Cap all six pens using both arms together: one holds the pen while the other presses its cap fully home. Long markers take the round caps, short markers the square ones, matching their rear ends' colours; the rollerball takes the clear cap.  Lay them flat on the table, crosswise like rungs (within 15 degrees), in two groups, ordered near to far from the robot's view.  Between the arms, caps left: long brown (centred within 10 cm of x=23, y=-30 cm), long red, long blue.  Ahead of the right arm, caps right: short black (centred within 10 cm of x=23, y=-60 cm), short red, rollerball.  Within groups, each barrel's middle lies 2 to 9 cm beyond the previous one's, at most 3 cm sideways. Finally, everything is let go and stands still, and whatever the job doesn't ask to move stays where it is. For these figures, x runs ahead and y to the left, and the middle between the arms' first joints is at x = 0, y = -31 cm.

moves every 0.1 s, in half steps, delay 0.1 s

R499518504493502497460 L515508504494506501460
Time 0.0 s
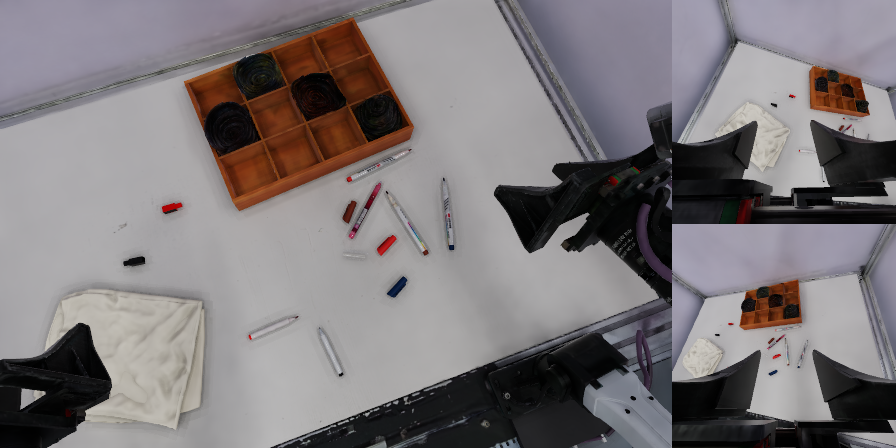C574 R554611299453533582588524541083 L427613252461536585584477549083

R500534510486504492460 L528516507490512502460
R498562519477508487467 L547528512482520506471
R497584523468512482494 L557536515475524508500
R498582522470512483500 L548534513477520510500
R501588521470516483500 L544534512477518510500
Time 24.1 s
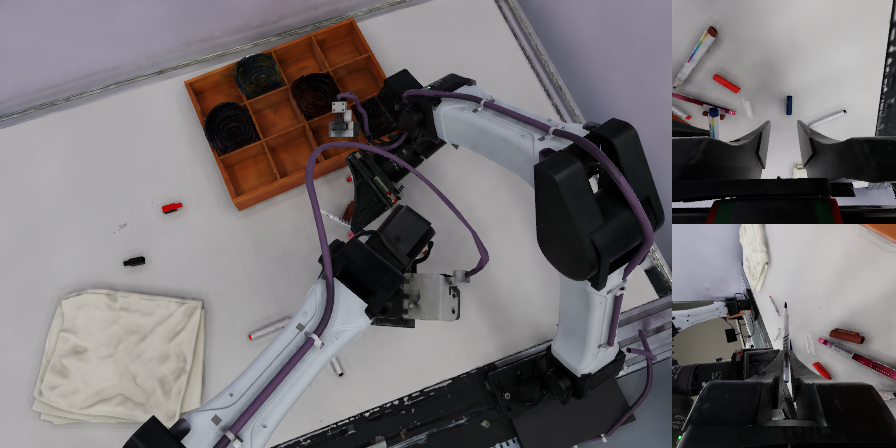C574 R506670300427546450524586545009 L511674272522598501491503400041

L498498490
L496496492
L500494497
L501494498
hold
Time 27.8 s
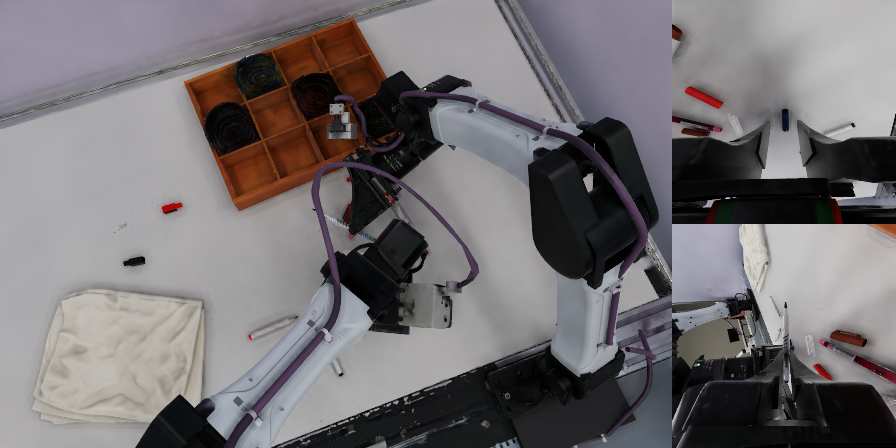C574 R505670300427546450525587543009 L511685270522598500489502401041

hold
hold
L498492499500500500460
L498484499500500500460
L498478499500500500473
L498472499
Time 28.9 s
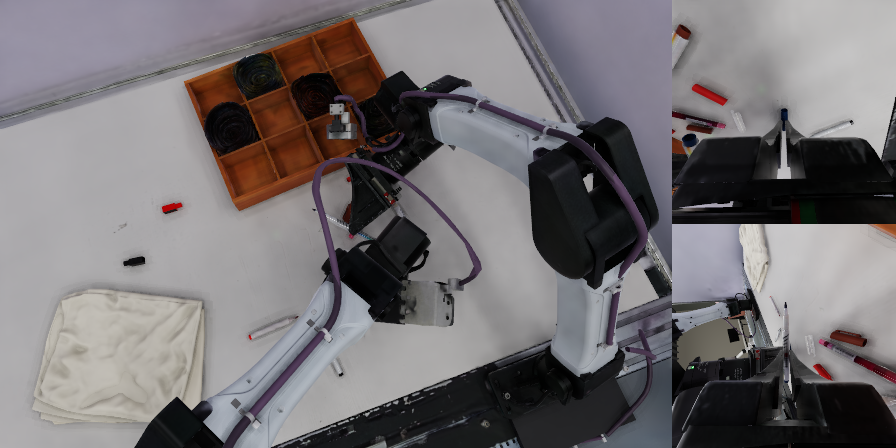C574 R505670300427546449525587543009 L511682271521598500489502401004

L495406496
L492394491
L487390487
L471406485502502501496
L460422483503502502496
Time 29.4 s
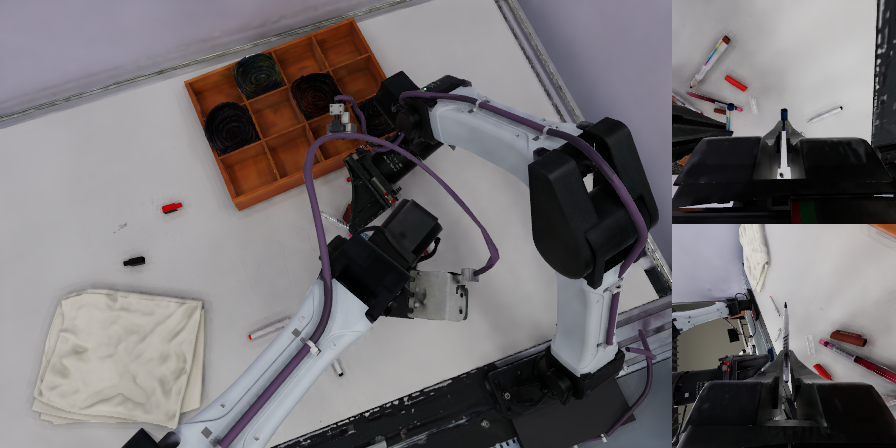C574 R505670300427546449525587543009 L512666272524597503489505401004

L436432484509502502496
L422434492517504501496
L433454495514504501496
L425464504520506501496
L424474508523506500496
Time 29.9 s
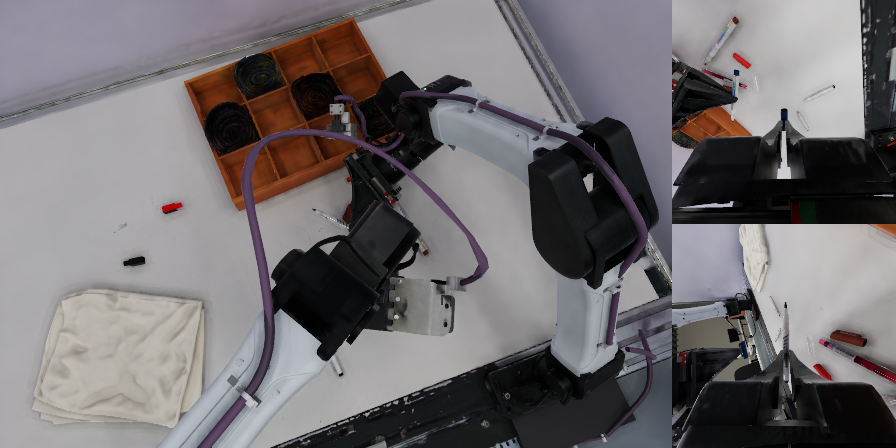C574 R505670300427546449525587543009 L504653270525596510490513401004

L428490507519508502496
R491494483500494500492 L422490514527508498496
R483488466500490500492 L421494522532508495496
R482488462500488500492 L429504518528508497496
R472484442500482500492 L433514526531508497496
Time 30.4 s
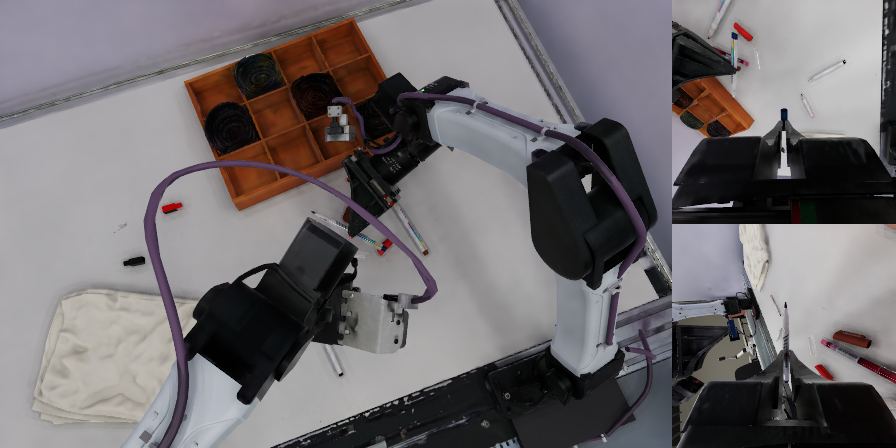C574 R504670298428546448524587543009 L489651268525595520489524403004

R467482430502478501492 L439524531534510496496
R464478420502474501492 L434542524532510498496
R462482416503472502492 L438544527531510497496
R467484423503476502492 L451538532531510497496
R472488439505480504492 L464534532529510495496
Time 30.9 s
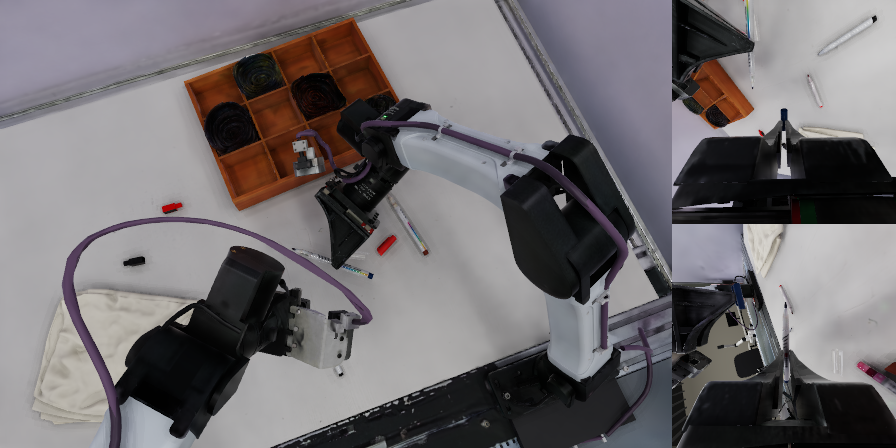C574 R498670284438546437519588545009 L475657269526591533489537408004

R478490451505484504492 L475532528525510494496
R483490463503488505492 L483524525522510495496
R484494469503490505492 L490518522518510494496
R484496475503490505492 L493516518515510494496
R486496479503492505492 L494516513512508494496
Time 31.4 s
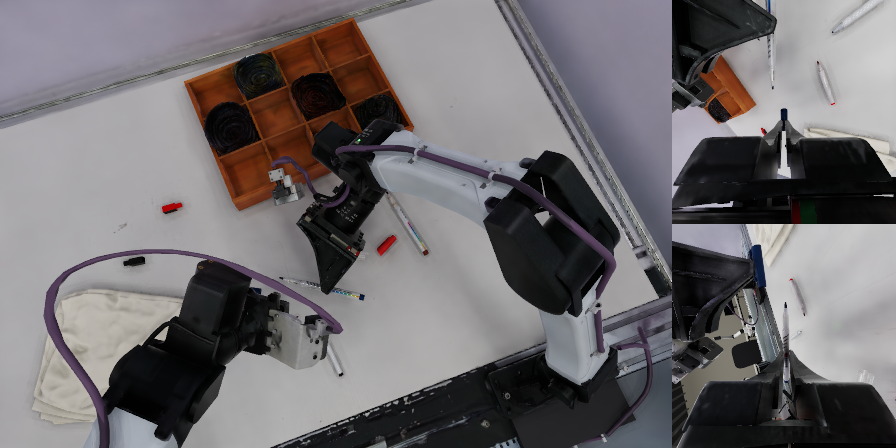C574 R494670275444546431514588546009 L469663272527587542488546412004

R485498480503492505492 L495516509511508496496
R485500483503492505492 L495516509509508495496
R485502483503494505492 L494516508509506495496
R484502485503494505492 L494516508508506496496
R488502490503496505492 L498512506508506496496
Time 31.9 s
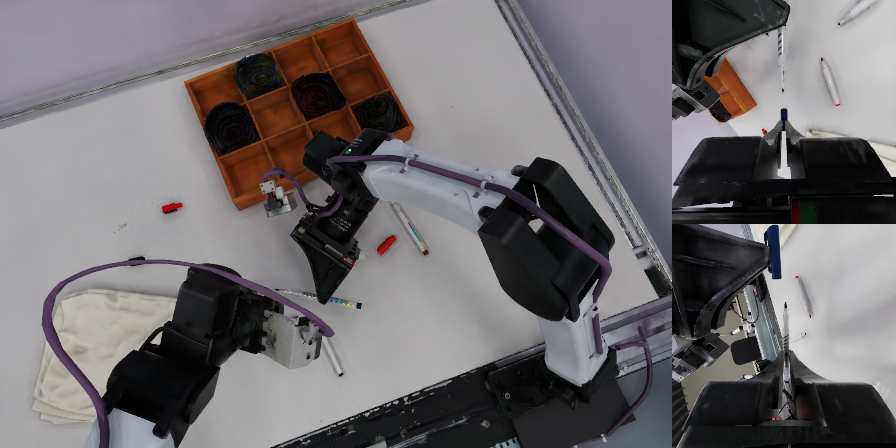C574 R493670271447546429512588547009 L467666273528585544487549414004

R489502494503496505492 L501506506505506497496
R491502498503498505492 L502504504505506497496
R491502498503498505492 L500504503504506495496
R491502498 L500504503504506495496
R491502498 L502504501502506497496
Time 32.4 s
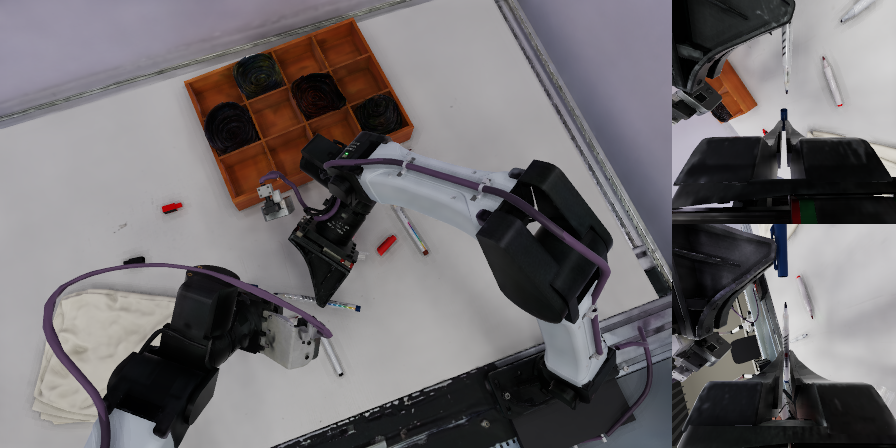C574 R492670270448546428512587547009 L467667273529584546487551415004

R493502499 L502506501
R496500499 L503504500
hold
hold
hold
